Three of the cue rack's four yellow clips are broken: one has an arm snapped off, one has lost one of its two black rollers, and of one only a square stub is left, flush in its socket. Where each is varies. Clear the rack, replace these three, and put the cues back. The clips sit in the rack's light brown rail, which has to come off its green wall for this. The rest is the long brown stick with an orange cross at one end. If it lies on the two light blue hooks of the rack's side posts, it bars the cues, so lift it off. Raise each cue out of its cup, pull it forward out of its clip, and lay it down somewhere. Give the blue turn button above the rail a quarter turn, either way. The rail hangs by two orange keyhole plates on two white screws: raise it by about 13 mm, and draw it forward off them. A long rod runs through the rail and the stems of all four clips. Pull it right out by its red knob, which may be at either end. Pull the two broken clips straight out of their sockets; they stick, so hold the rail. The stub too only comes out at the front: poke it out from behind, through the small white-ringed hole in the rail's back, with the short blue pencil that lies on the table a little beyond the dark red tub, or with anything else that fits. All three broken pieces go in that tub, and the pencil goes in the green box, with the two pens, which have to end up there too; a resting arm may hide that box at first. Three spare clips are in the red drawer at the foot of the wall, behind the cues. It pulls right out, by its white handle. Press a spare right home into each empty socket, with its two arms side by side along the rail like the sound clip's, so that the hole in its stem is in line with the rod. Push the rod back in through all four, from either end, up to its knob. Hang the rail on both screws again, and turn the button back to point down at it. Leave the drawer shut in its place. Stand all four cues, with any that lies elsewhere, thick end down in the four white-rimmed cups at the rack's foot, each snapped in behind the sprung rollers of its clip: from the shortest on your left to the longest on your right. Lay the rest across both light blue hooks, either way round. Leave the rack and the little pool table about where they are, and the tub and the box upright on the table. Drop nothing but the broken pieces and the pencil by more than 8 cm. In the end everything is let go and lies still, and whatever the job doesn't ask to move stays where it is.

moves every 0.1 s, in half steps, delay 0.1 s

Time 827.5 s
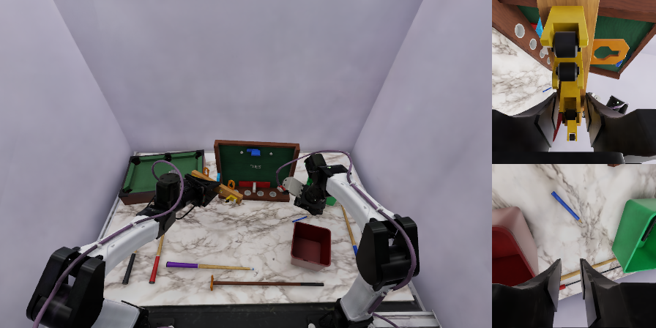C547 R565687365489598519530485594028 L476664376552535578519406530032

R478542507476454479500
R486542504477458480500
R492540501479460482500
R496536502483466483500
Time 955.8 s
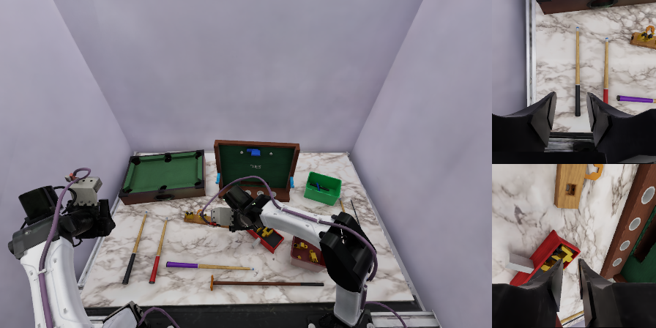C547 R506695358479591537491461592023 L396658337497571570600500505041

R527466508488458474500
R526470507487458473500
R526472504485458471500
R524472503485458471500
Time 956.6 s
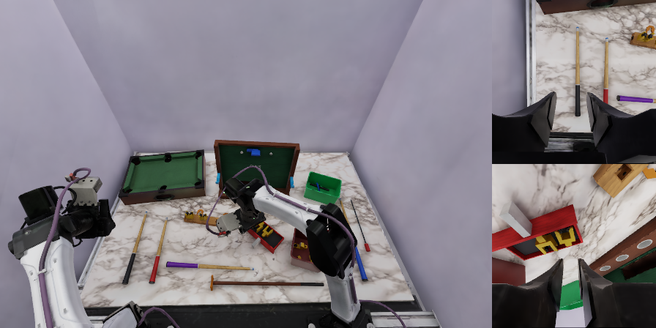C547 R514696359499599513448489584023 L396658337497571570600500505041

R504490517499472486500
R499488523505482494500
R496486523510492501500
R494482522513498503500
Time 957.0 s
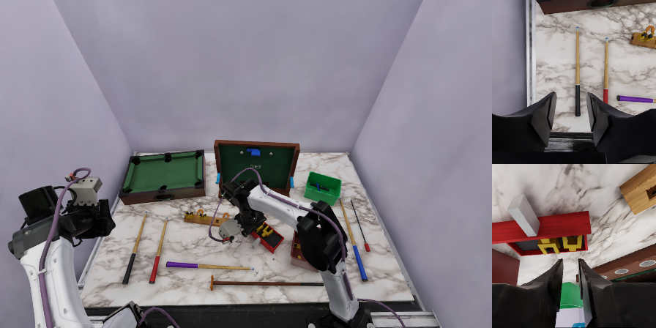C547 R515700358507600506436500577023 L396658337497571570600500505041

R496480520513502506500
R494486519513504506500
R497492516512504505500
R499498513509506505500
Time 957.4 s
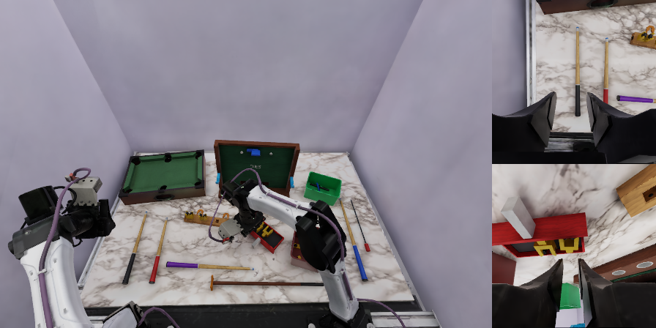C547 R514701359506600507436499576023 L396658337497571570600500505041

R501498511509506505500
R501492511509506505500
R501486511509506505500
R499482513510506506500
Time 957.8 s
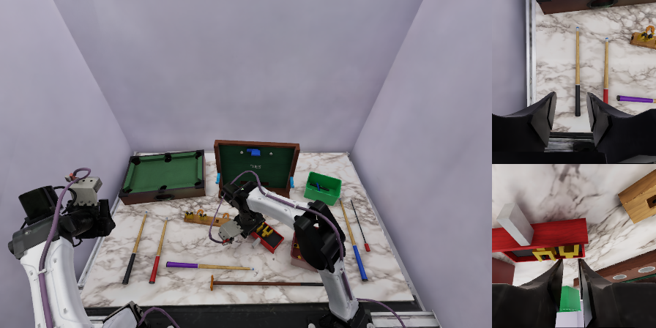C547 R514703359507600507436499576023 L396658337497571570600500505041

R501480511509506505500
R501480511509506505500
R501480511509506505500
R502480510509506505500
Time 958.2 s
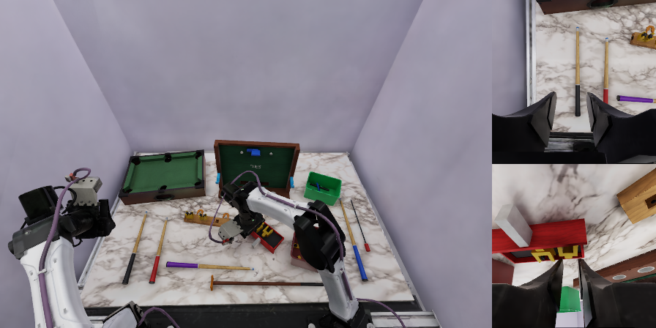C547 R514703360506600507436498577023 L396658337497571570600500505041

R503480508507504504500
R502480507506504502500
R500478506506502502500
R498478506506500502500
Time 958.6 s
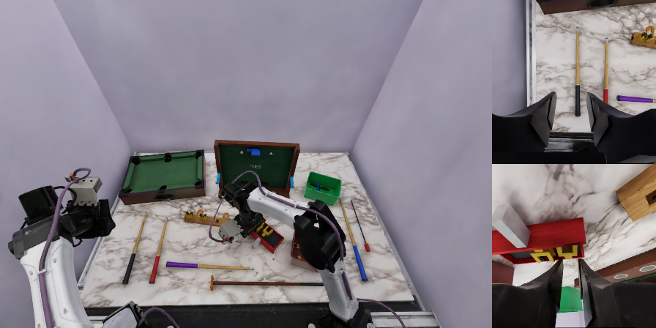C547 R515704360506599508438497578023 L396658337497571570600500505041

R497482503
R496490502
hold
R497504500
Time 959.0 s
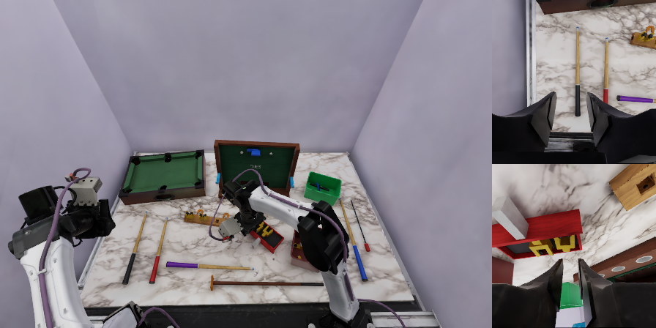C547 R514701361505599511438494578023 L396658337497571570600500505041

R497504500
R497504500
R497504500
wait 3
R500504497
R500506494
R501506496
R501506496
R503506497
R503506497
R503506497
R503506497
R503506497
R504506495
R504506495
R504504495
hold
hold
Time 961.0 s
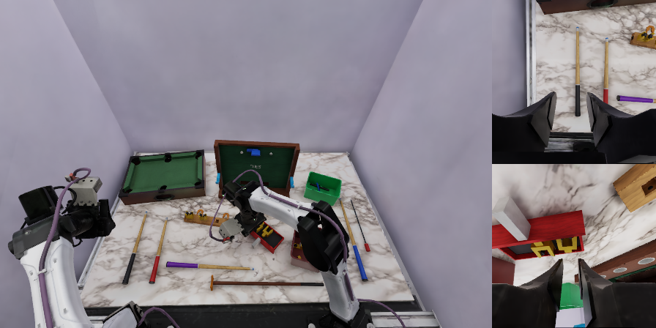C547 R515701360505599510438495578023 L396658337497571570600500505041

hold
hold
R500498500500500500510
R500498500500500500510
R501506498498500499508
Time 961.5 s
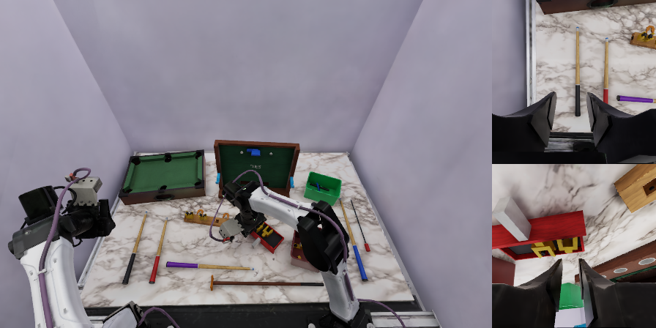C547 R515701360506599510438495578029 L396658337497571570600500505041

R501514498
R503520497495500496500
R504526495494500495500
R503528497494500495500
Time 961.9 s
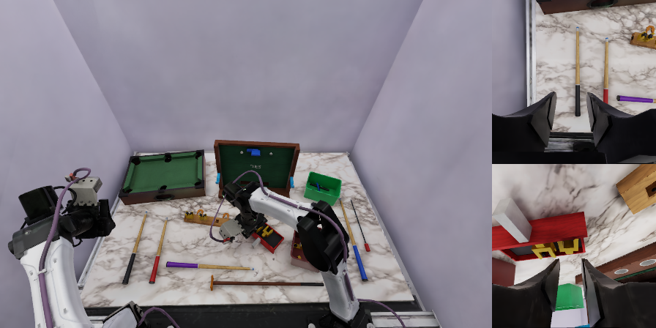C547 R515702360506599510438496578033 L396658337497571570600500505041

R503534497492500493500
R503536497492500493500
R503538497492498493500
R503536497492498493500
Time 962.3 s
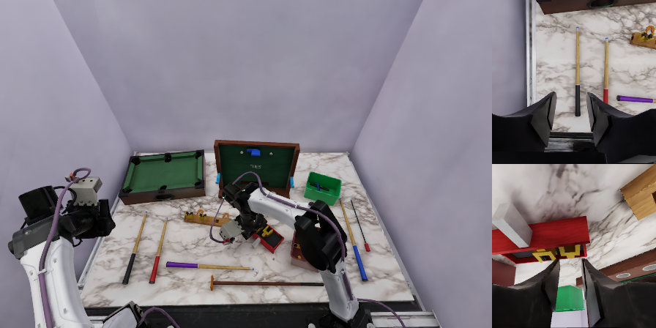C547 R516704360507599509438498578033 L396658337497571570600500505041

R501532496492500493500
R501528496494500495500
R501524496494500495500
R501516498
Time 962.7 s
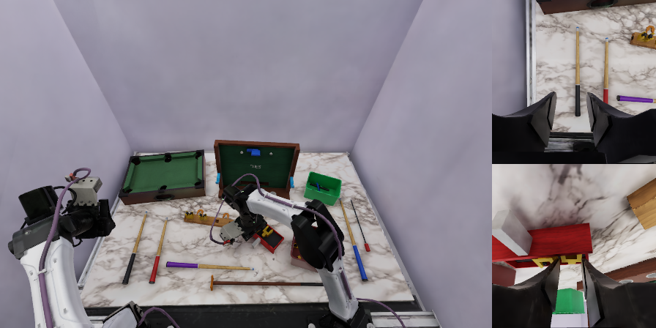C547 R516707359509599507438500578033 L396658337497571570600500505041

R501516498
R501516498
R501514498
R501512498
R500506500
hold
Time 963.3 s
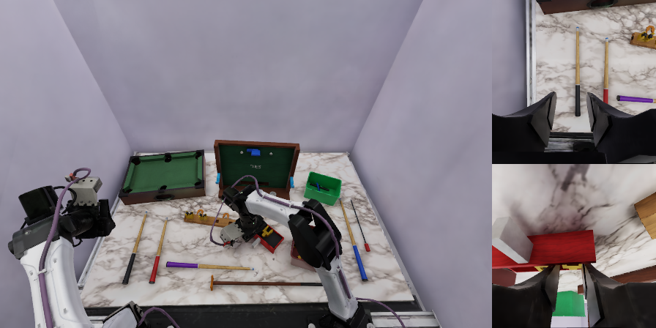C547 R516709359511599505438503578033 L396658337497571570600500505041

R496494502
R496494502
R499494502
hold
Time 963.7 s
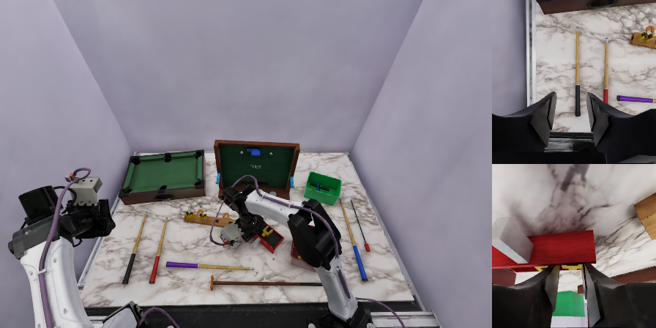C547 R516709359511599505438503578033 L396658337497571570600500505041

hold
hold
R498498499502500501467
R500500500502500501467
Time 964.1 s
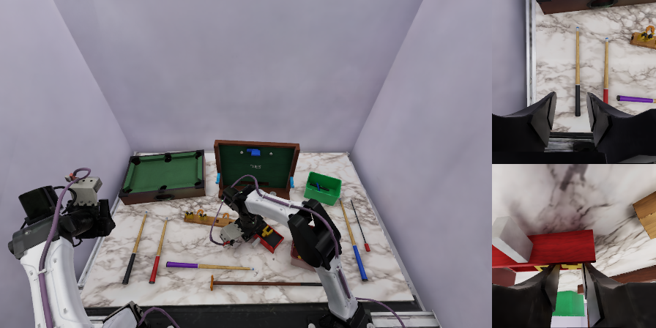C547 R516709359511599505438503578030 L396658337497571570600500505041

R500498500502500501473
R500500500500500500473
R500500500502500501473
R497476503506500505490
R495452506511500509490
R492432509515500516490
R489412512520500520490
R481416515523510528490
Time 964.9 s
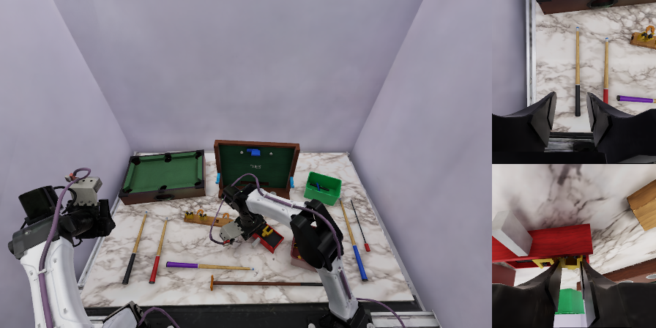C547 R515705360508599508438499578027 L396658337497571570600500505041

R473432519525518532490
R471456517524528537490
R470470516521534540490
R470474513520536541490
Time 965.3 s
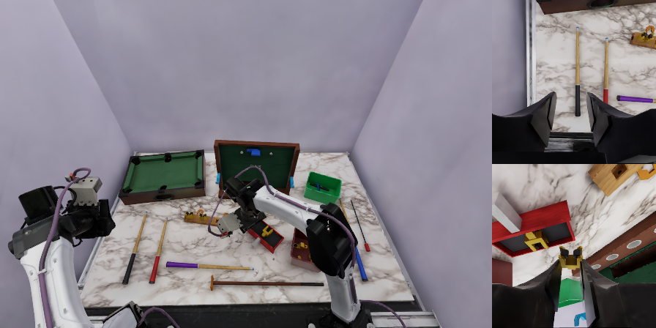C547 R513696362497598519444483581027 L396658337497571570600500505041

R466468515521538545490
R463464515523538547490
R461462514524540548490
R458462514523540547490
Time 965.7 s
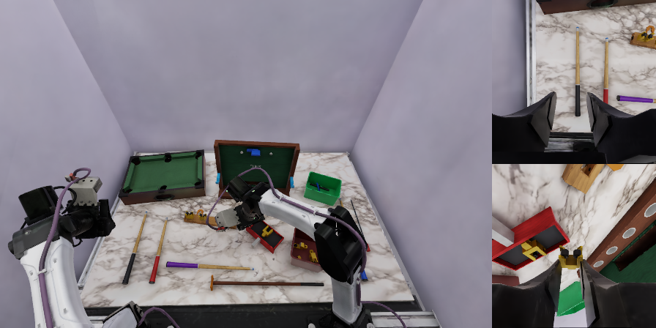C547 R511694363487595528462469587027 L396658337497571570600500505041

R456464514523540547490
R451464513523538547490
R453464514524540545490
R454460516526540547490
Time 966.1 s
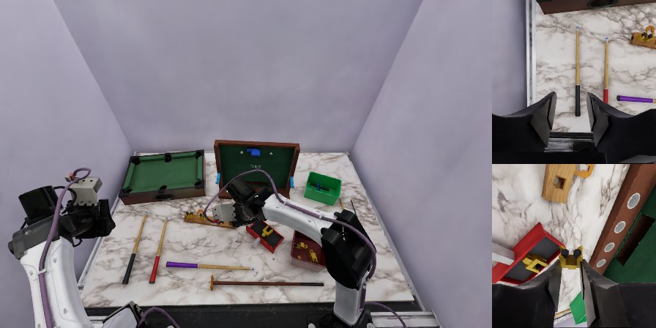C547 R506692363477590538483458589027 L396658337497571570600500505041

R453456517529540546490
R453454517529540546490
R452452519529542546490
R452452519529542546490
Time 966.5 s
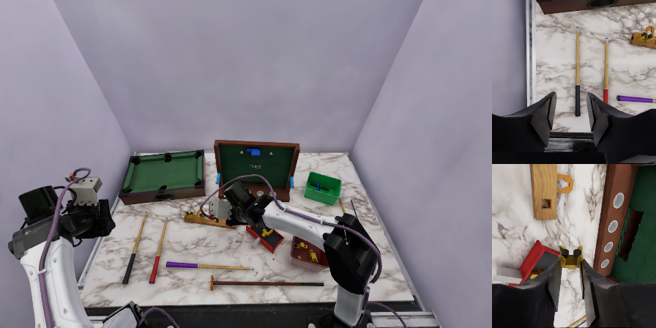C547 R501690364471582549504450586027 L396658337497571570600500505041

R454454519529542546490
R456454520529544549490
R456450520530546553490
R456450520530546553490
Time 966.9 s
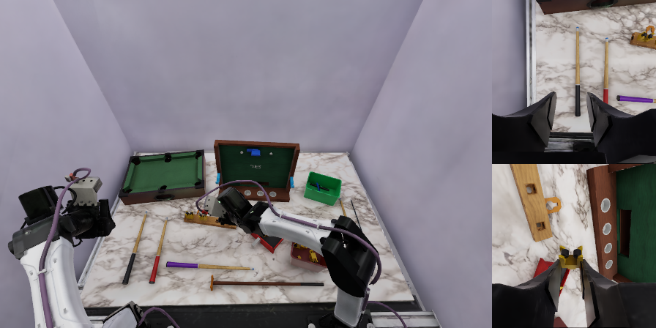C547 R495689364469573561526445579027 L396658337497571570600500505041

R456452520530546553490
R457454518530546553490
R459462517529546552490
R463474515527546551490
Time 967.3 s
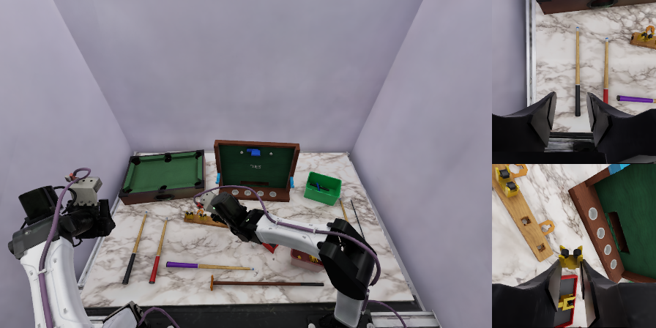C547 R489684365468559574550444566027 L396658337497571570600500505041

R466484515526546547490
R470492513524546545490
R472494510524546545490
R474490512524546548490
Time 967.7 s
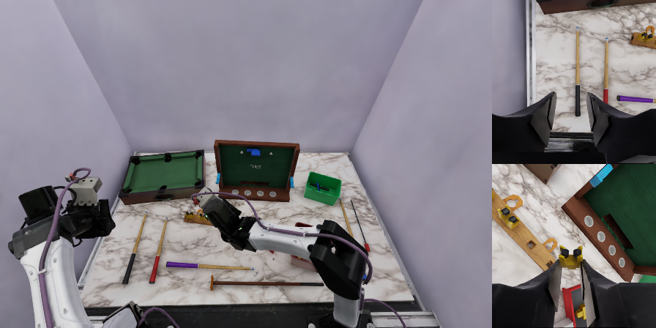C547 R484683366473547584569448551027 L396658337497571570600500505041

R474486512526544549490
R475486510526544549490
R477486511527544551490
R478484510526544552490
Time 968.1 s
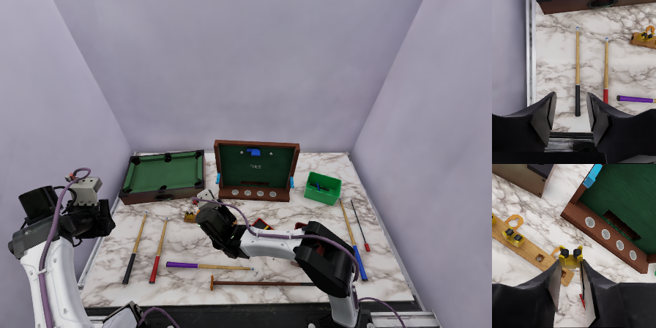C547 R481685366482536591583456534027 L396658337497571570600500505041

R478482510528544553490
R479478508528546553490
R479476508529546555490
R483480507528544553490
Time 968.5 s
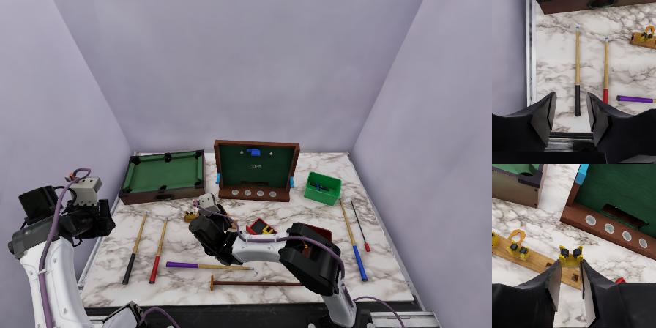C547 R478687366493526596593468516027 L396658337497571570600500505041

R488486505528544553490
R492492503526544552490
R493496502526544552490
R493504499524538545490
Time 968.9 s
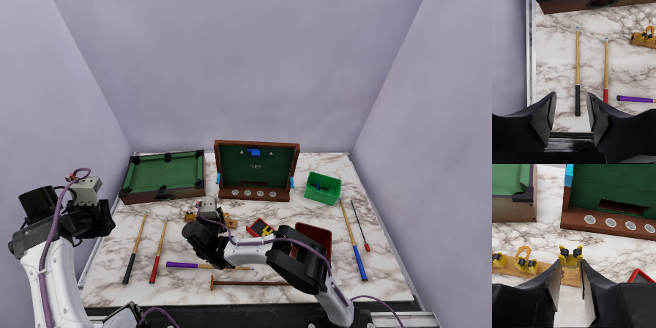C547 R476689366506517598599484497027 L396658337497571570600500505041

R493510499521532540490
R490516499516522530490
R489518501511516523490
R486510501510510519490
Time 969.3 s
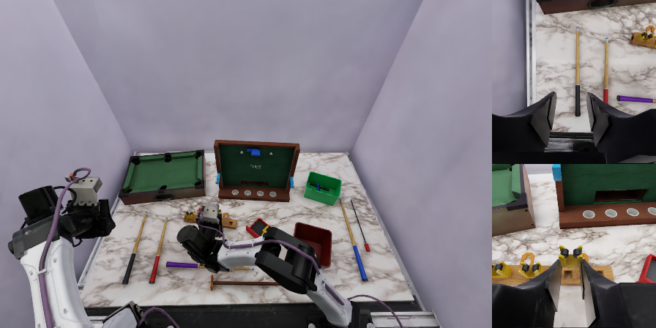C547 R475693366515512598599497485027 L396658337497571570600500505041

R487508499508506515490
R490506499505504510490
R491508498505502507490
R491512498505502504490
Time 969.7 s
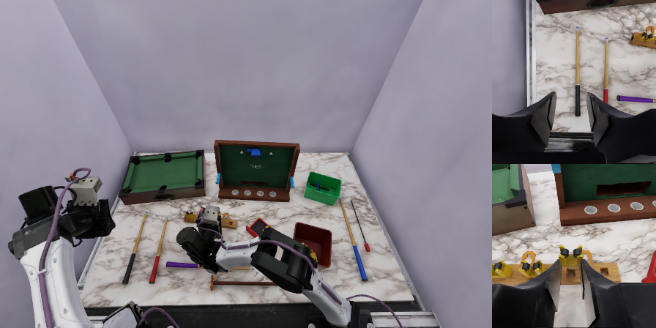C547 R474695367516512598599499484027 L396658337497571570600500505041

R491516498503500503490
R491518498503500500490
R493512496
R493506496
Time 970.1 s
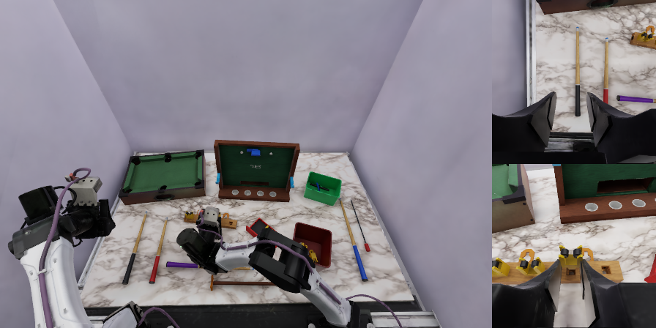C547 R474697367516512598599499484027 L396658337497571570600500505041

R493502496
R493500496
R493500496
R494500498
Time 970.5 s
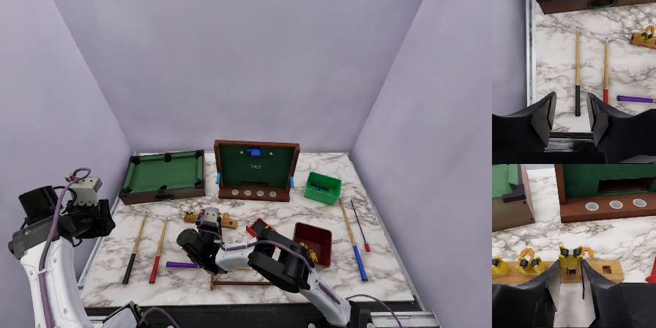C547 R474698367516512598599499484027 L396658337497571570600500505041

R497500497
hold
R502496501
R503496503
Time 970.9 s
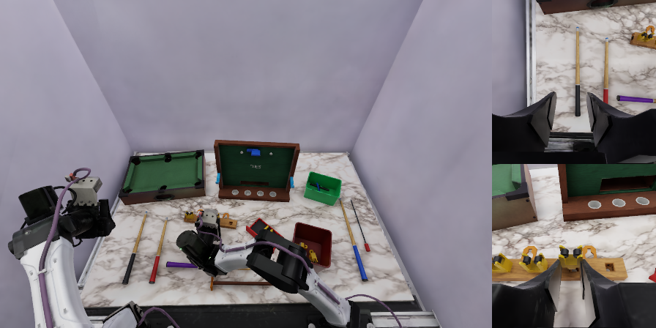C547 R473698366515511598599500485027 L396658337497571570600500505041

R502496501
R502498501
hold
hold
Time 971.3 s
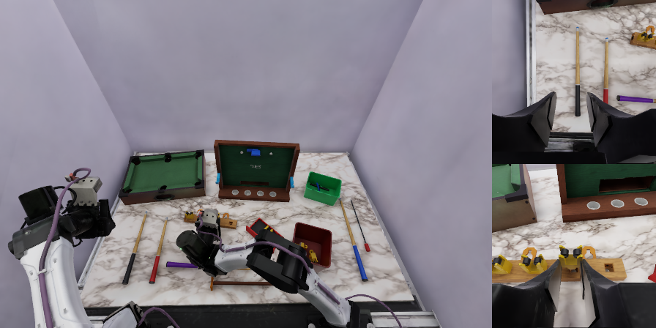C547 R473698366516511598599500484027 L396658337497571570600500505041

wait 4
R503508500498500499490
R503516500498500496490
R506522500497500495490
R506528500495500493490
R506526500497500495490
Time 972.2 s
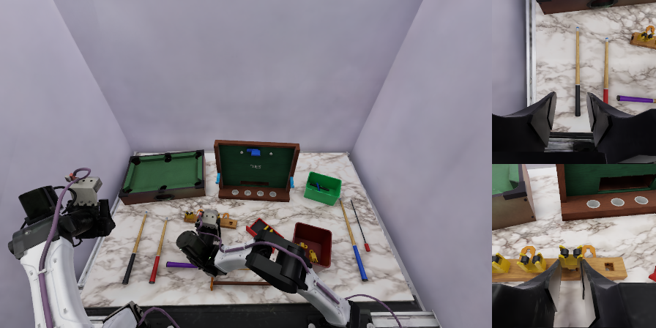C547 R473700366516511598599499484027 L396658337497571570600500505041

R506524500497500495490
R504520498
R506520500498500496490
R506526500497500495490
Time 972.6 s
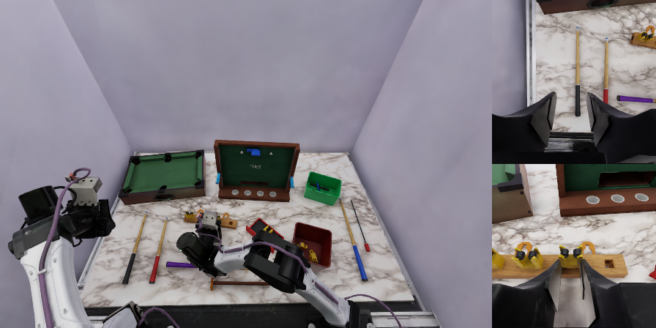C547 R474702366517512598599496484027 L396658337497571570600500505041

R506530500497500495490
R506528500497500495490
R506524500497498495490
R506520500497498495490
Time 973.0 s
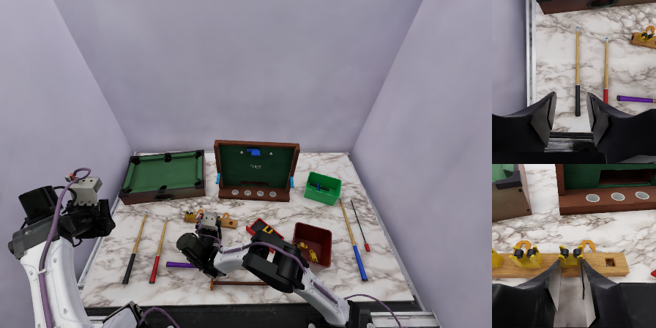C547 R474703366517511598598496483027 L396658337497571570600500505041

R506520500497498495490
R506520500497498495490
R504520498495498496490
R504520498495498496490
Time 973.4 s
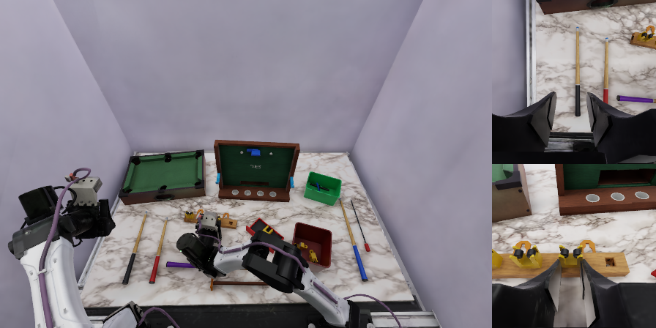C547 R474703366518511598598496483027 L396658337497571570600500505041

R504518498495498496490
R505518497495498493490
R504518495495498493490
R504518495495498493490
R503516497495498496490
R504516498497498495517
R503516497495496493517
